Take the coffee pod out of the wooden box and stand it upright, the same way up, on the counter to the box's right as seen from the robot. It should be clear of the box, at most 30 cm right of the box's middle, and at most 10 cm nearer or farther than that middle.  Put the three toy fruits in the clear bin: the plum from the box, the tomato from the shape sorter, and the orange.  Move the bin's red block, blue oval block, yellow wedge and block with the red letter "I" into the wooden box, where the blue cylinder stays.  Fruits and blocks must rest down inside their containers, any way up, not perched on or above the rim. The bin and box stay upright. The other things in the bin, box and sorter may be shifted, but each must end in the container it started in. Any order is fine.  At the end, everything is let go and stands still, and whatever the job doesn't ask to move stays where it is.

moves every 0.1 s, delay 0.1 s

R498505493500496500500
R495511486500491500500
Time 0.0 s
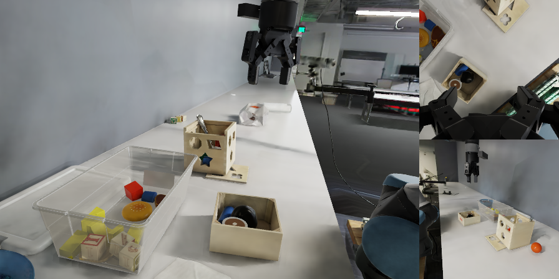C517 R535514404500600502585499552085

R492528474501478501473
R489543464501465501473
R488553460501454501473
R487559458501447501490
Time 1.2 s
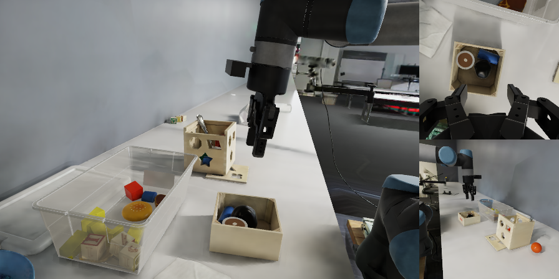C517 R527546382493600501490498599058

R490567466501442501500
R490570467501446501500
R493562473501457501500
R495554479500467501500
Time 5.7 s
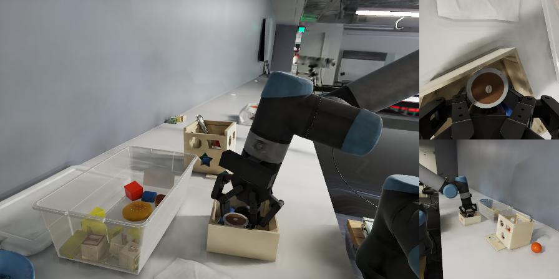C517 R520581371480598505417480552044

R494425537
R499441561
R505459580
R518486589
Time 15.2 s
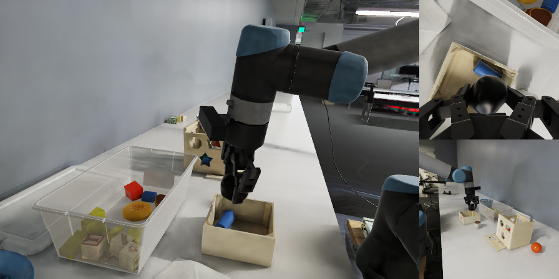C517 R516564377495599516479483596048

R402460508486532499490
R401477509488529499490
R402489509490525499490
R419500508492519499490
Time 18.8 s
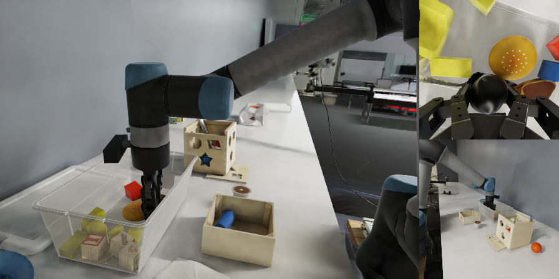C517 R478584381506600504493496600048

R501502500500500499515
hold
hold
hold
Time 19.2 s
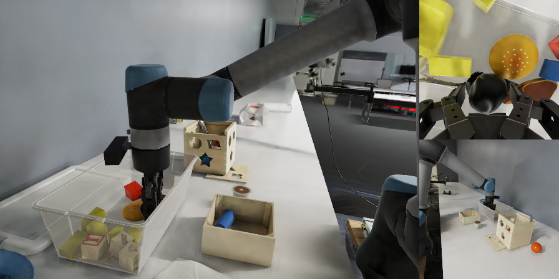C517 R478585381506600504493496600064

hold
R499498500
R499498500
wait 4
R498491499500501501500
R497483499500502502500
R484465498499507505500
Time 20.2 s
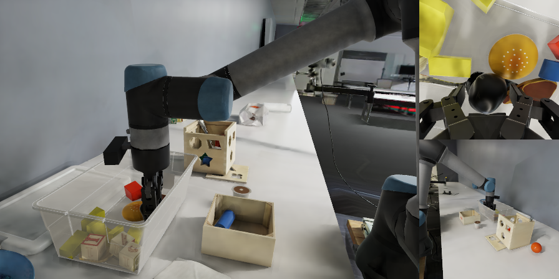C517 R478584381507600504493496600064

R471450497499511508500
R453439494498517512506
R440434492498521515506
R435436487498521515506
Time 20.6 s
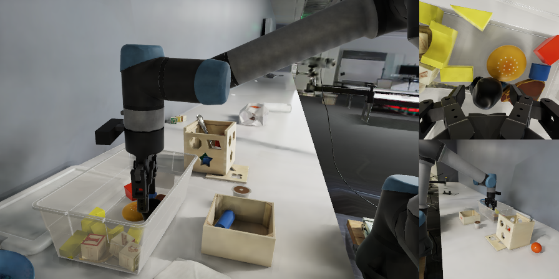C517 R472574380501600504502496600064

R434441483498520514506
R447457480498516511500
R460470479499512508500
R475483483499507505500
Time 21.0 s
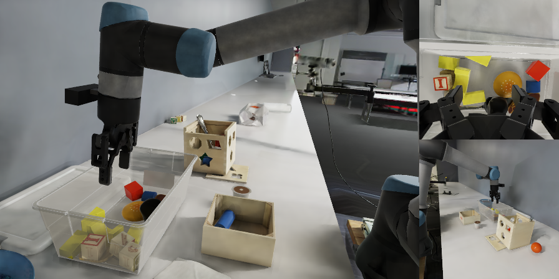C517 R457560377490599503518499598070

R486492488499504503500
R493497493
R497500496
R498501498
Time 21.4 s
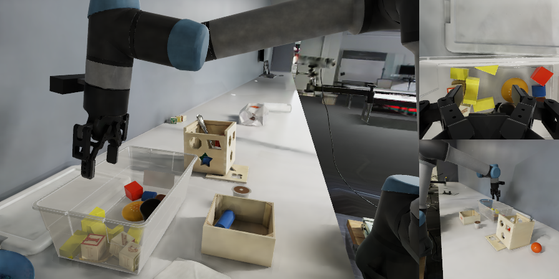C517 R452557374487599503523500597070

R499501499
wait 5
R499510500
R498520500501498500500
R495540500
R494556501
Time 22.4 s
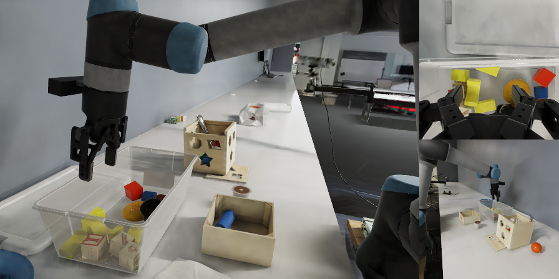C517 R451559374486599503523500597070

R493564501
R493567502
R494558502
R496549501
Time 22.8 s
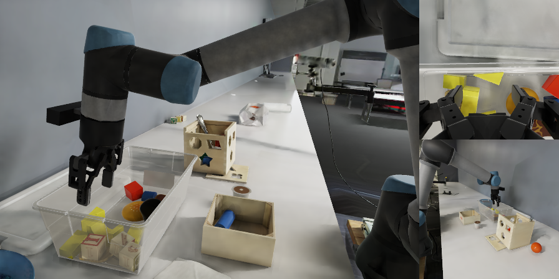C517 R449572374486599503522500598070

R497536501
R499527501
R499519501
R500513501
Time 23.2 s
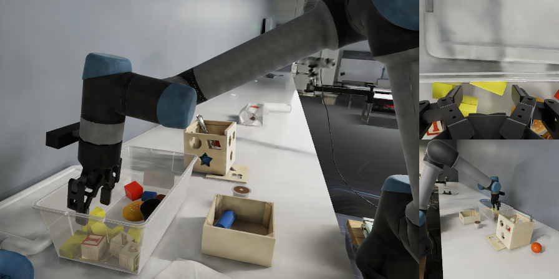C517 R448582374486599503522500598070

R499509501
R498506501
R498504501
R499502501
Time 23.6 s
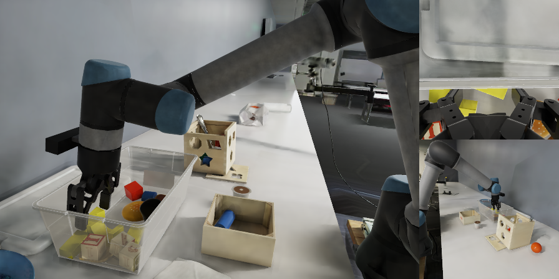C517 R447584374486599503522500598070

hold
hold
hold
R500500501500500499460
R500500501500500499460
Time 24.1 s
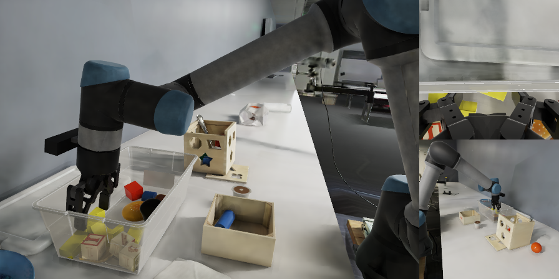C517 R447584374486599503522500598070

R500500501500500499460
R500499501
R500490500500500500460
R501479500500500500460
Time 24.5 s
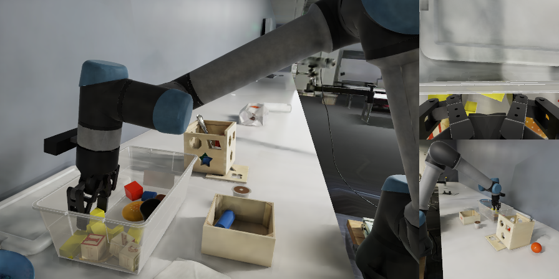C517 R447584374487599503522500598055

R507455500499503500460
R513433500497506500460
R530419500496510500490
R546412501494513500490
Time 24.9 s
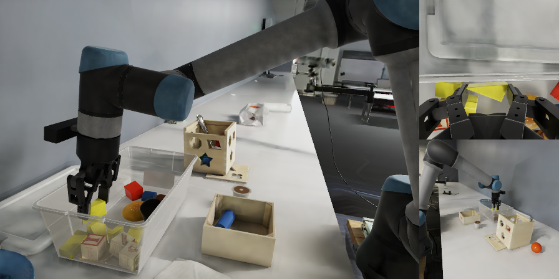C517 R448576374488599503523500597055

R566419501493516500490
R581428501492519500490
R595445501491521500490
R604459500490523499490
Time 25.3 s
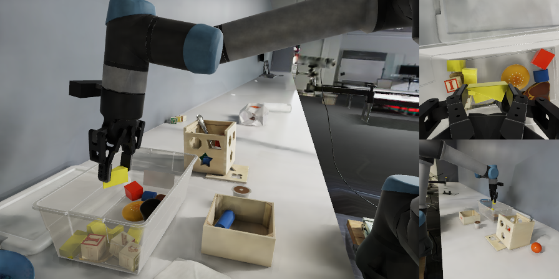C517 R462557375488599499535505594055

R609475500489523499490
R612487499489523499490
R613502499490522499490
R613514498490521499490
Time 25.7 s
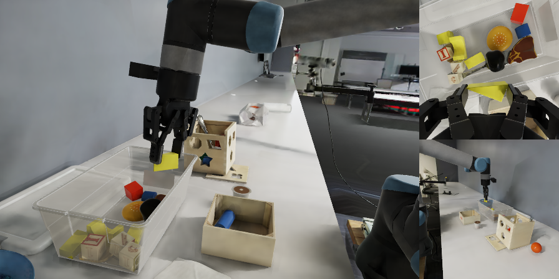C517 R487549375488599493552512585055

R603529496492519499490
R593541495493516500490
R568545494495512500490
R546545493496509500490
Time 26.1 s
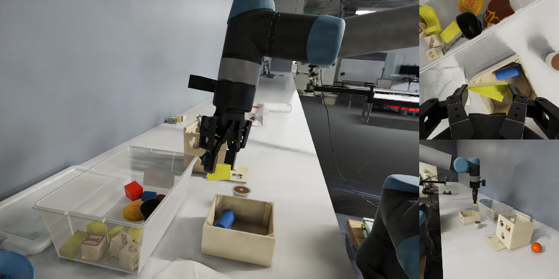C517 R512554374488599488564517575055

R526534495497506500490
R514522496498504500490
R507513498
R504506498
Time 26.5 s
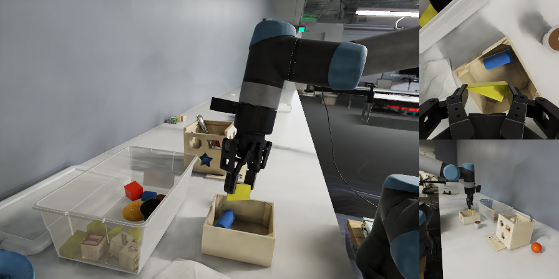C517 R521563373487598486569519570055

R502503499
R501501499
hold
hold
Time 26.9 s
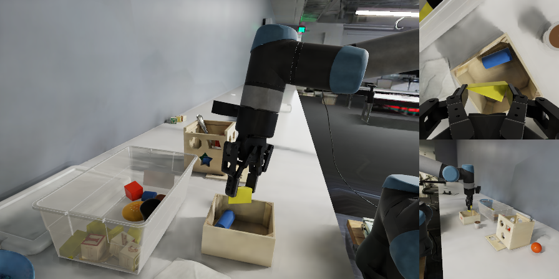C517 R521564373487598486569519570055

hold
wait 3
R500510500507500500490
R501520501513501501490
R500536499512501501490
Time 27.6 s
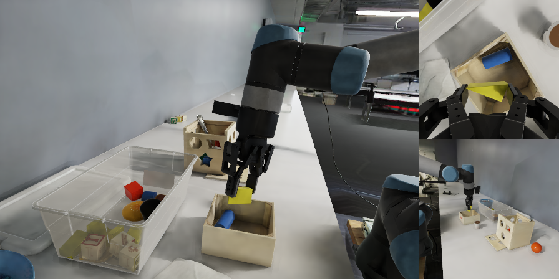C517 R521564373487598487569519570055

R498549497510501501490
R498549497506501500490
R498545496503501500490
R498535497
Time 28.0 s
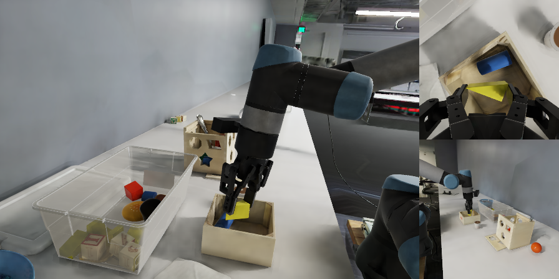C517 R521574372486599496570513570055

R499527497
R499519498
R500513499
R500509499
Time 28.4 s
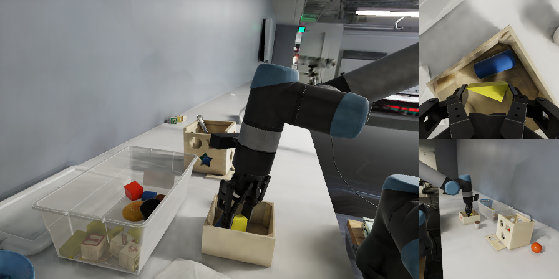C517 R520581372486599497570513570055

R500505499
R500504499500499500514
R500503500500499500511
R501502500500499500511
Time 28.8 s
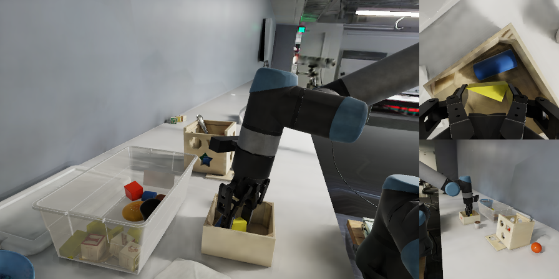C517 R520582372486599497570513570055

R501502500500500499511
R501501500500500499509
hold
hold
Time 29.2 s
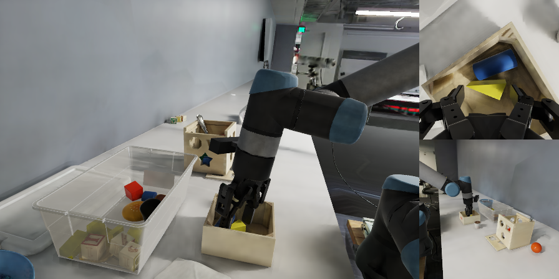C517 R520583372486599497570512570066

hold
hold
R499498500
hold
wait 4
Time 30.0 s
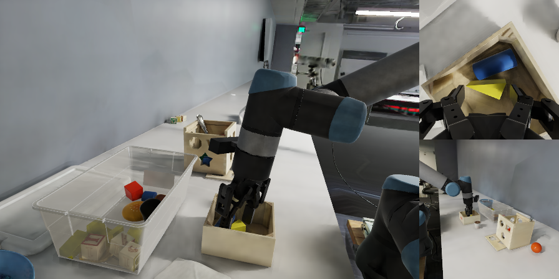C517 R520583372487599497570512570065

R500492501
R501483502
R501462505501498500500
R501443508501496500500
R488430517503489499476
R475423525504484498476
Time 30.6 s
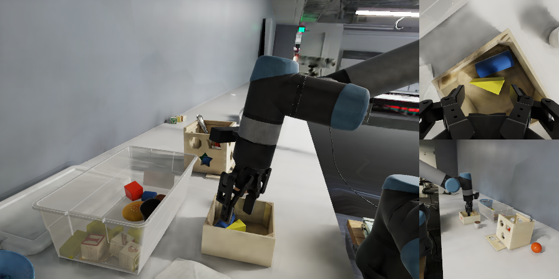C517 R520575373487599497569512571065

R456431534506477496476
R441440541507473495490
R429456546508469495489
R420468549508467494500
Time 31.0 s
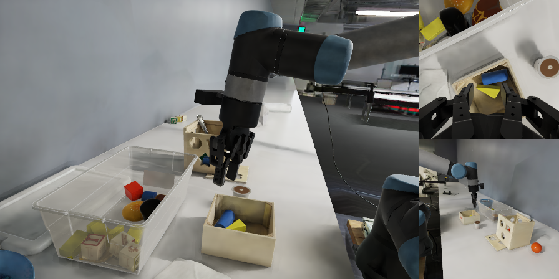C517 R511558380489599499557507582041

R415481551508467494500
R412491552508467494500
R416500549507471495500
R420506546506475496500
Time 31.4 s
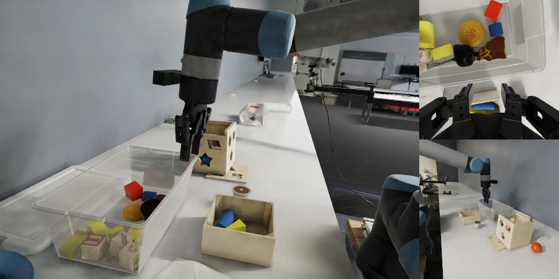C517 R492552391493600504532499595041

R435511537504482497500
R449514529503487498500
R466512520502492498500
R480509512501496499500
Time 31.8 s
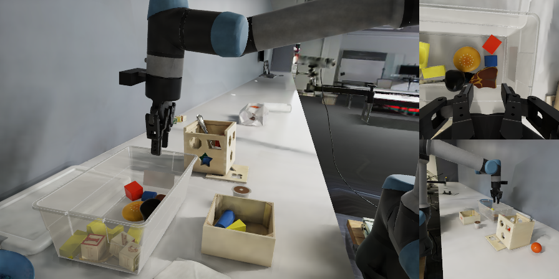C517 R475553401495600507516494599041

R489506507
R495504504
R497503503
R499502502
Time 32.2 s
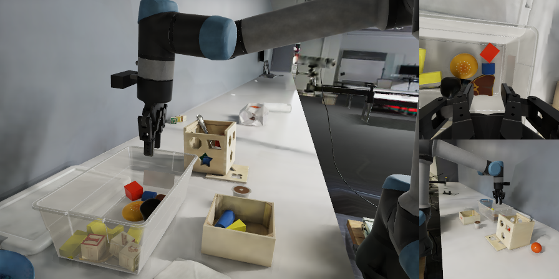C517 R472555403496600507513493599041

R499502502
hold
hold
hold
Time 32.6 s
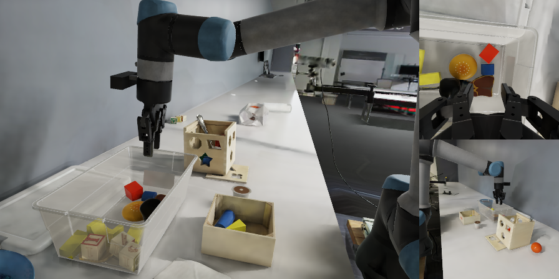C517 R471555403496600507513493599041

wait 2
R501511501
R501522502500499500500
R500543503
R499560504
R499571505
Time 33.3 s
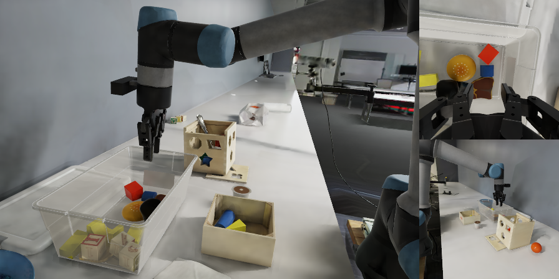C517 R471560404495600507513493599041

R499576505
R499568504
R500558503
R500543502
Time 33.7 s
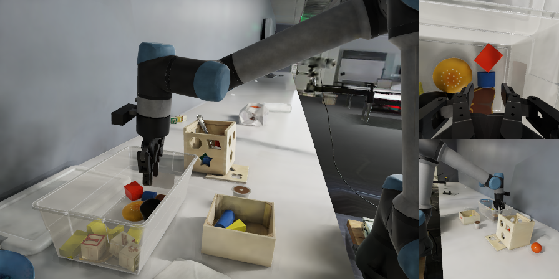C517 R470576405495600508512493599041

R501532501
R501522500
R501515500
R501510500
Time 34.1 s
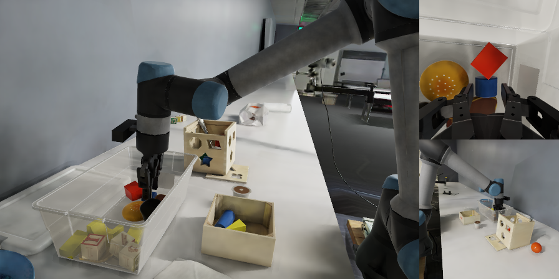C517 R470585406495600508512493599041

R501506499
R501504499
R502503499
R502502499
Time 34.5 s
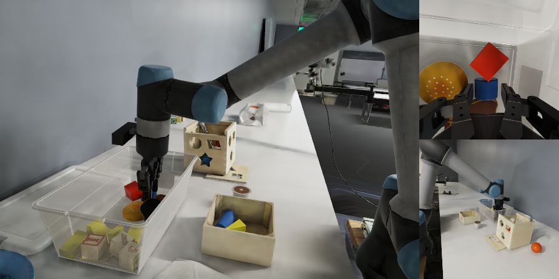C517 R470586406495600508512493599041

R501502499
hold
hold
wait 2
R500500500500500500460
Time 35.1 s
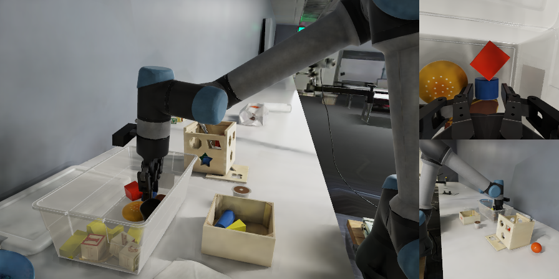C517 R470587406496600507512493599041

R500499500500500500460
R500499500500500500460
hold
R502488499500500500468
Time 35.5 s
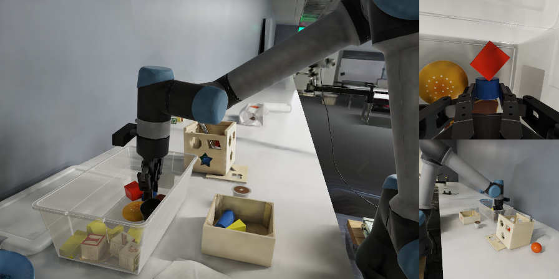C517 R470587406496600507512493599033

R503479499500500500467
R506455498500500500467
R508433497
R516416493500501499490
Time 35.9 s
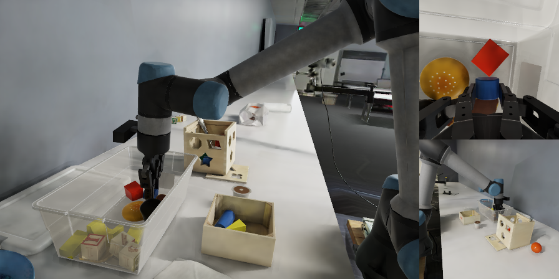C517 R471583405496600507512494599033

R525405488500501498490
R542411478499502496490
R558420469499502495490
R573442460498503494490
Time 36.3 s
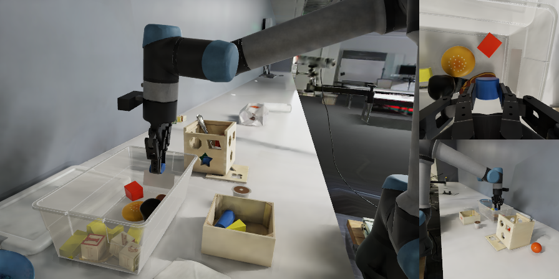C517 R477563403499600506513494599033

R583461454498503493490
R590483450498504493490
R593500448497504492490
R593515447498504492490
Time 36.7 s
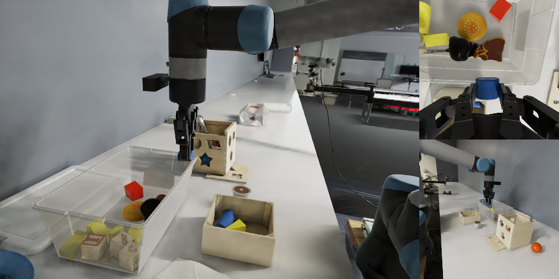C517 R495553392505600504515495599033

R593525447498504492490
R586532451498503494490
R580536454498503495490
R564534464499502496490
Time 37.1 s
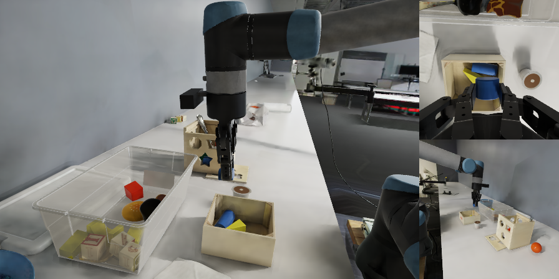C517 R517558379511599502518496598033

R550531472499502497490
R533522482
R519514489
R510507494
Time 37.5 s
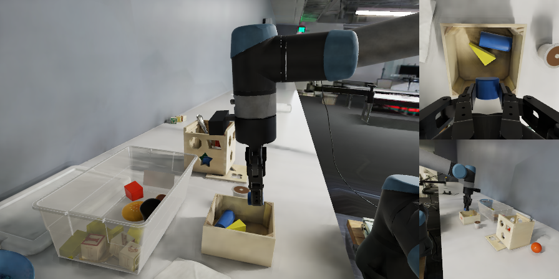C517 R530566372515599500519497598033

R505502497
R502500499
hold
hold
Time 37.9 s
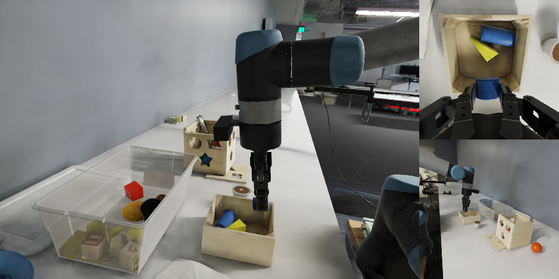C517 R532567371515599500520497598033

hold
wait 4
R501510500
R501520501500499500490
R502535501
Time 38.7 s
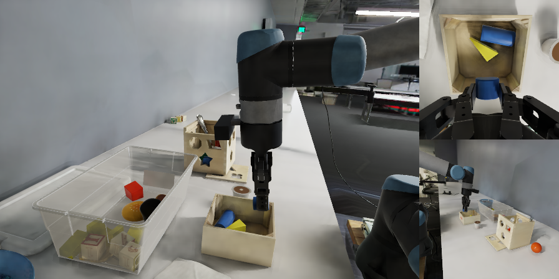C517 R532568371514599500520497598033

R502547502
R501546502
R501542502
R501533501
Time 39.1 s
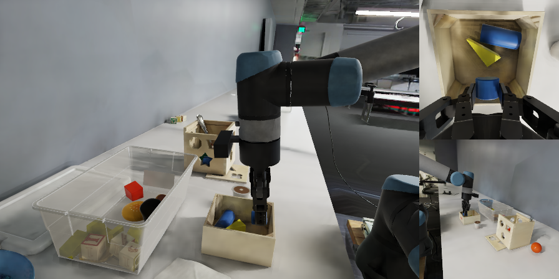C517 R532577371514599500519497598033

R501525501
R501517501
R501512501
R501508501
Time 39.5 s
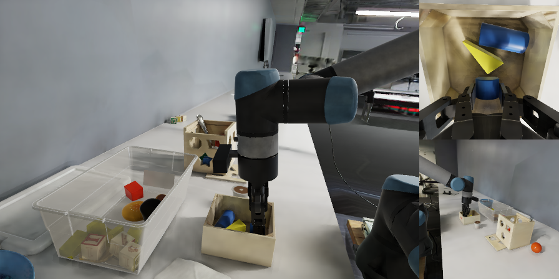C517 R532583371514599500519497598033

R501505501
R501504501500500500514
R501503501500500500510
R500502501500500500510
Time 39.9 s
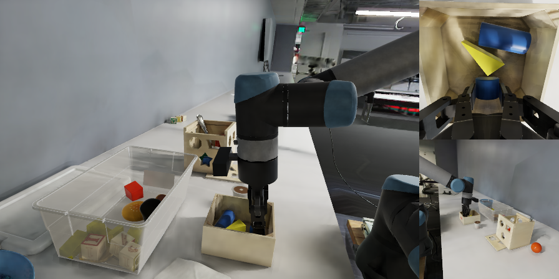C517 R533584371514599500519497598033

R500501501500500500510
R500501500500500500509
hold
hold
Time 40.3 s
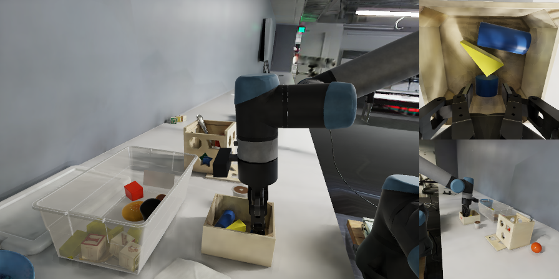C517 R533585372514599500519497598043

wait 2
R498490501
R495480501500501500500
R478463508501505502500
R461448515502509504500
R442440523503514507506
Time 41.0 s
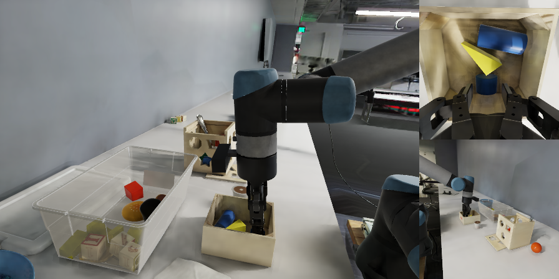C517 R531581372514599500520497598043

R428437530503518508506
R417438535504522510506
R411441538504525511506
R406446540504527512500
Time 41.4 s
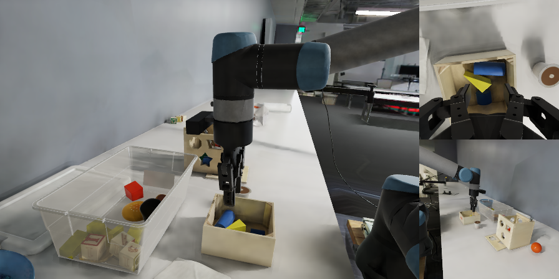C517 R515567379508600502533496594048

R404451542504528513500
R401458544504527513500
R399464545504526512500
R403478545504523511500
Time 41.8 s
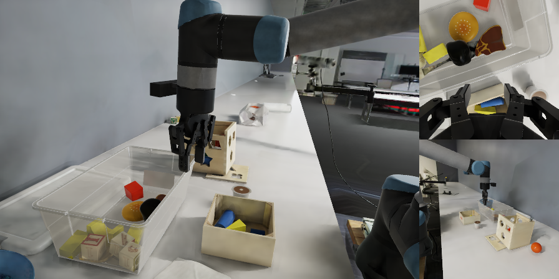C517 R493555388499600505554497584049

R407490544504520509500
R426505536503515507500
R445516528502511505500
R465515518501507503500
